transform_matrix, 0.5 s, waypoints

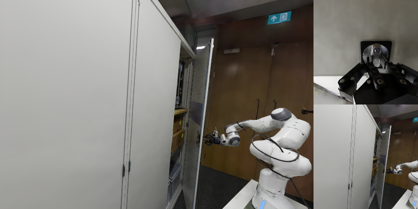R 546 -119 273, 64 77 1, -1 1 -100, 28. Camera -131 963 686, 81 -58 -8, -58 -81 7
matrix: 0.769 -0.006 0.639 0.546 -0.639 0.012 0.769 -0.119 -0.012 -1.000 0.005 0.273; gripper: 0.028

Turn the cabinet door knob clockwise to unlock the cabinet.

matrix: 0.872 0.001 0.489 0.494 -0.489 0.004 0.872 -0.202 -0.001 -1.000 0.004 0.274; gripper: 0.000
